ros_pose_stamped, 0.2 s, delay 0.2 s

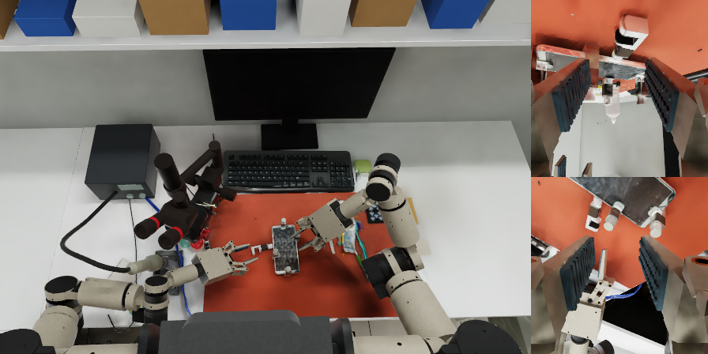R 327 -139 166, -9 49 -87, -82 -53 -22, 32. L 324 4 60, 39 -72 -57, 88 47 0, 40. Camera 7 -23 1190, 45 -2 -89, -3 -100 1
right_pose: {position: {x: 0.3273, y: -0.1394, z: 0.1660}, orientation: {x: -0.861, y: 0.437, z: 0.156, w: 0.207}}
right_gripper: {position: 0.0321}
left_pose: {position: {x: 0.3238, y: 0.0043, z: 0.0602}, orientation: {x: 0.454, y: 0.762, z: -0.237, w: 0.396}}
left_gripper: {position: 0.0399}

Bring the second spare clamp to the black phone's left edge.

right_pose: {position: {x: 0.3280, y: -0.1386, z: 0.1639}, orientation: {x: -0.875, y: 0.389, z: 0.140, w: 0.252}}
right_gripper: {position: 0.0324}
left_pose: {position: {x: 0.3247, y: 0.0090, z: 0.0470}, orientation: {x: 0.464, y: 0.763, z: -0.234, w: 0.385}}
left_gripper: {position: 0.0517}
